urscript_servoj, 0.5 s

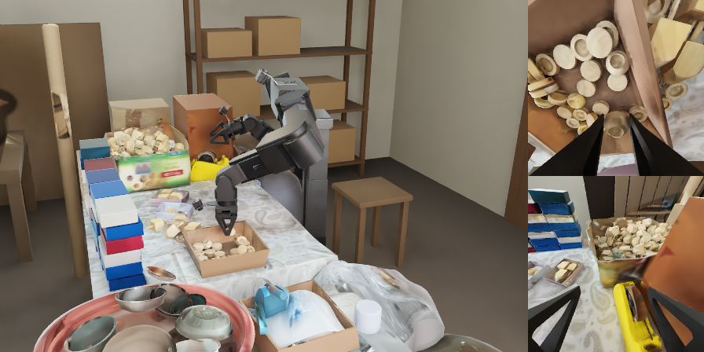R joints 18 5 -2 -149 -3 -2 63, 400 -215 196, 93 0 -37, 1 -100 3, 99. L joints 71 -85 -105 122 84 34 -61, 359 419 68, -2 8 -100, -8 -99 -8, 35. Torso joints 100. Base. Camera 387 1969 816, -9 -94 -34, -100 9 0
servoj([0.3087, 0.0865, -0.0309, -2.5926, -0.0557, -0.0341, 1.0925]) # right
rq_move(2) # right
servoj([1.2439, -1.4898, -1.8381, 2.1221, 1.4647, 0.6000, -1.0569]) # left
rq_move(166) # left
set_torso([0.100])
set_base([0.000, 0.000, 0.0000])

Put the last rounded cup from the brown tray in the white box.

servoj([1.3214, -1.4324, -1.7975, 2.1635, 1.3354, 0.3616, -1.2198]) # left
rq_move(181) # left
set_base([0.000, 0.000, 0.0009])
